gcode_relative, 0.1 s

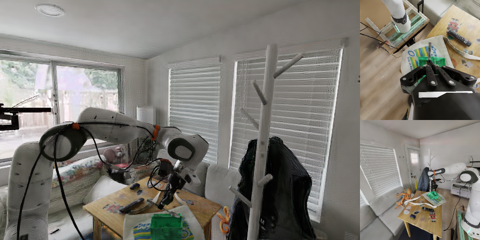R 439 -143 143, -38 33 -86, 68 73 -1, 6. Camera -48 -728 622, 70 70 -13, 71 -71 3

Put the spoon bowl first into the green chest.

G91 G1 X0.2 Y0.5 Z-6.2 A0.0 B0.0 C0.0 S0.0
